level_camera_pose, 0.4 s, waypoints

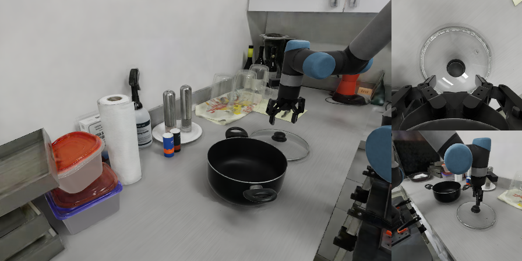R 347 407 842, 0 100 -1, 98 0 19, 85. Camera 516, 0 47 88, 100 -1 0
R587602461500600499598500519085

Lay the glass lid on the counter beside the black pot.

R587601461500600499598500518085
